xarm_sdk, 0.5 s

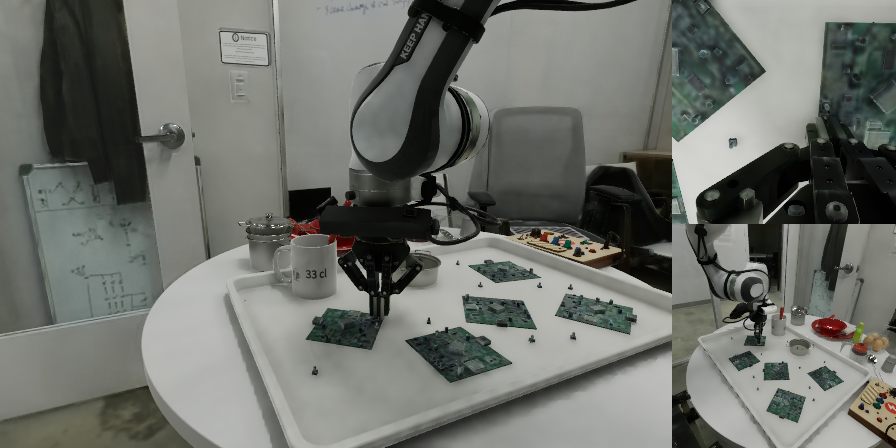R 572 174 29, -1 -1 -100, 73 69 -1, 2. Camera 129 497 305, 84 -47 -25, -49 -87 -2
arm.set_servo_cartesian([572.1, 174.2, 29.3, -179.3, -0.1, 133.5])
arm.set_gripper_position(15)

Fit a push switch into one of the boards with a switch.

arm.set_servo_cartesian([573.6, 174.9, 27.2, -179.5, 0.0, 133.4])
arm.set_gripper_position(0)
